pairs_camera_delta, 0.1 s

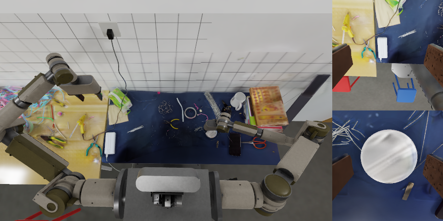R 319 140 1233, 0 37 93, 100 0 0, 84. L -368 -63 882, 2 36 93, 100 -4 -1, 84. Camera 1260, -1 -37 -93

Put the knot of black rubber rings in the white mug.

R: position x=+9 y=-19 z=-5 rotation rx=+0.2 ry=+0.7 rz=+0.3 grip=+1 | L: position x=-2 y=-1 z=-1 rotation rx=+0.1 ry=+0.0 rz=+0.0
